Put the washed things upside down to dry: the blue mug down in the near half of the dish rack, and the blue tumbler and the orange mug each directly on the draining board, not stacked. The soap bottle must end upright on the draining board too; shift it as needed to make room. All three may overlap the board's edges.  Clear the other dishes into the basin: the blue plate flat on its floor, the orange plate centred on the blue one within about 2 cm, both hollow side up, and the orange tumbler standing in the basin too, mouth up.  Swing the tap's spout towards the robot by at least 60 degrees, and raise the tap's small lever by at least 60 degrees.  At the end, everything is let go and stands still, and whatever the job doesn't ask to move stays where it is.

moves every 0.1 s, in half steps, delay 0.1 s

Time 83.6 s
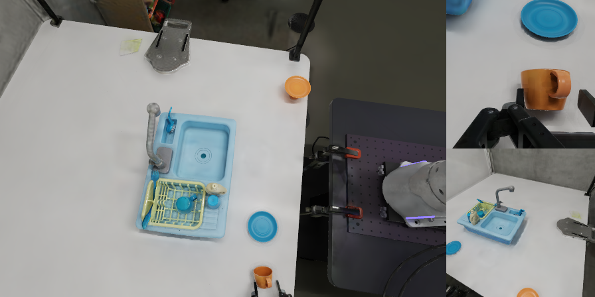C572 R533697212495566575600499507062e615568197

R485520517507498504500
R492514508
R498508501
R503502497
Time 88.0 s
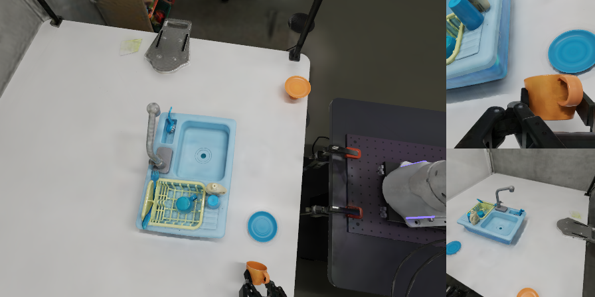C572 R523674223480565573587546483053e626555199

R479446526481526549490
R478452523481526549490
R476458521480526548490
R476462521478526548490
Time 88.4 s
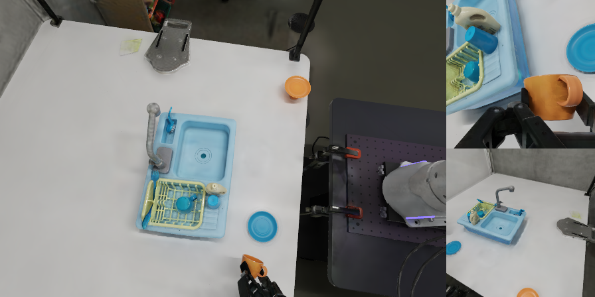C572 R519667229471564571569565468053e632553199

R472466520476526547490
R470470521478526548490
R466472520477526550490
R464474520477526550490
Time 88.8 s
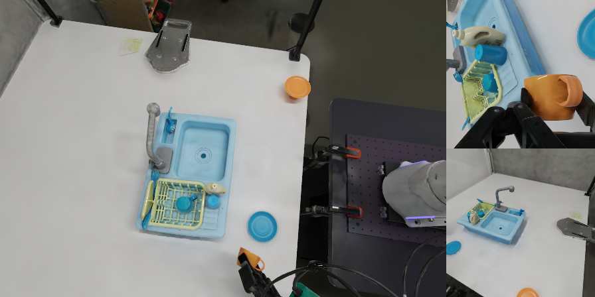C572 R517664233467565568551573454053e635553199

R460476519477526552490
R458478518477524552490
R458478520477524552490
R456476520477524550490
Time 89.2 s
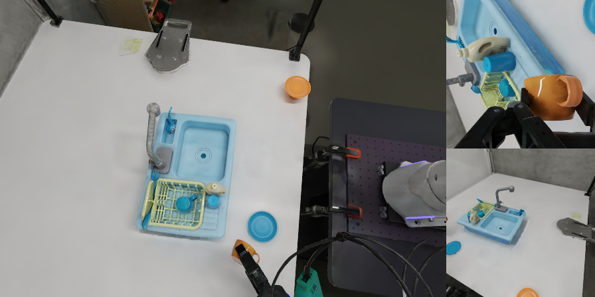C572 R514663237460565565526576440053e637556197

R456476520477524550490
R454474517475522549490
R455476515475522549490
R457474516475522549490
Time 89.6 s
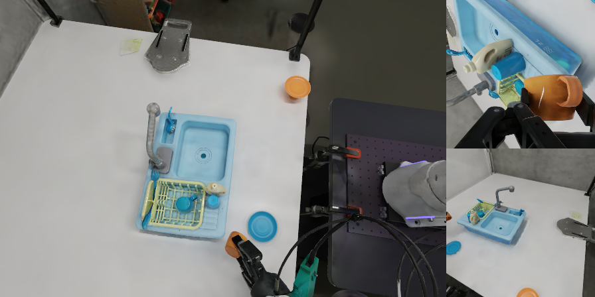C572 R510662243453563562498569428053e638561196

R457474516473522549490
R455476515473520549490
R455476515471520548490
R457480516471520548490
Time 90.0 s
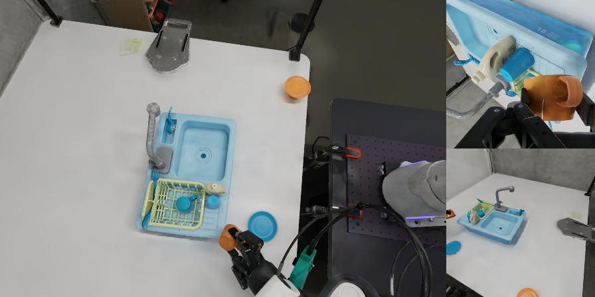C572 R506660247446560559478558422053e639566195

R457484516470520546490
R457490516468520546490
R456492518468518546490
R454494517466518545490
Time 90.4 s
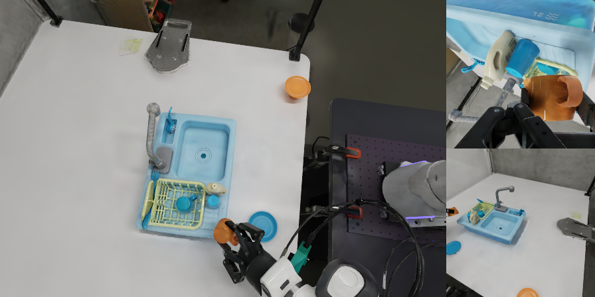C572 R503658251439556557458538418053e638570194

R454496519466518543490
R454496519465518543490
R457506516468516537490
R459514514471514534490
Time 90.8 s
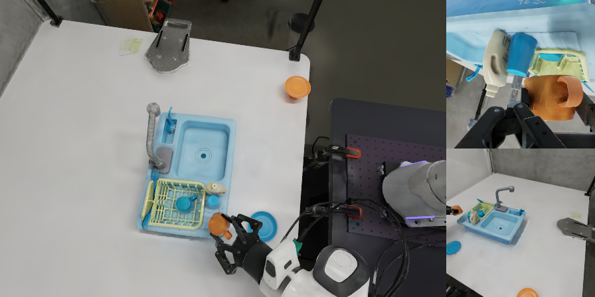C572 R499658255433552554445514418053e634574193

R465530508477508525490
R467540500485504517490
R470544495491502510490
R471532493494500507490
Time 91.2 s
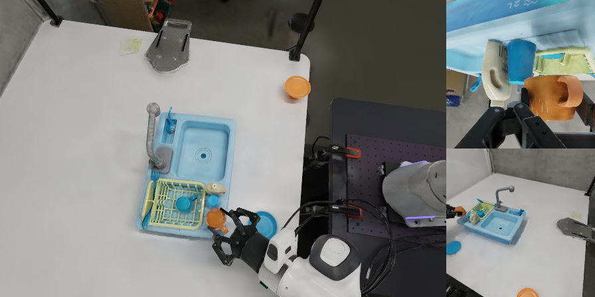C572 R498662258431550552440502420053e631578193

R472528489497500505490
R474524489
R476524490
R475526492
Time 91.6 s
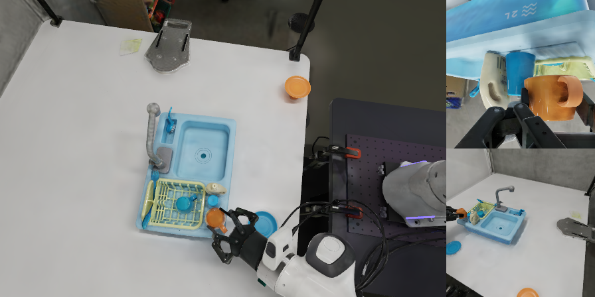C572 R498665258430549552440501420053e629581193

R477526494
R475528494
R475522494
R475516492
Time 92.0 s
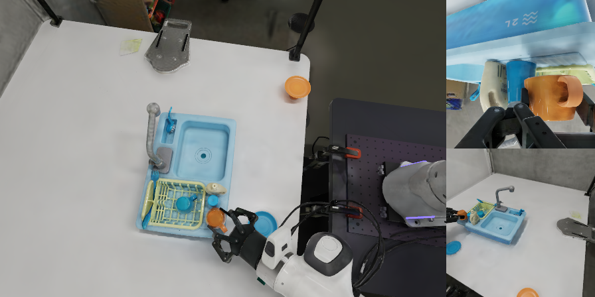C572 R498668258431549553440501420053e629583193

R476510490
R478508490
R478508490
R478508490
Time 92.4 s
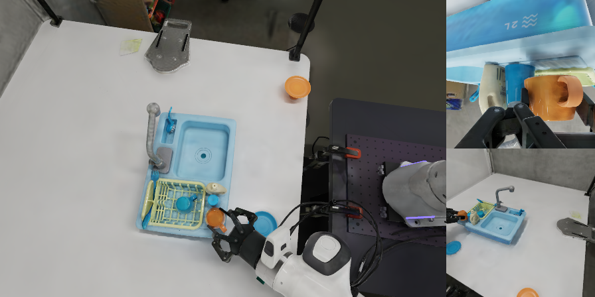C572 R498669258430549552440500420053e628585193

R479508493
R484506496
R492502498
hold
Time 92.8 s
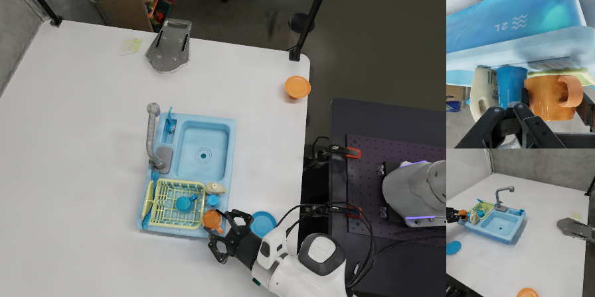C572 R495670257430549552440499420053e627586193

hold
R504498499
R504498499
R504498499
